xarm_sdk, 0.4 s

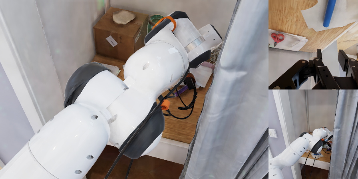R 654 81 135, -42 55 -73, -79 -61 -1, 35. Camera 59 -275 877, 56 37 -74, 55 -83 0
arm.set_servo_cartesian([653.9, 81.3, 134.7, -179.4, 43.5, -51.9])
arm.set_gripper_position(343)

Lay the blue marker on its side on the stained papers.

arm.set_servo_cartesian([644.7, 83.0, 140.4, -180.4, 45.4, -53.7])
arm.set_gripper_position(339)
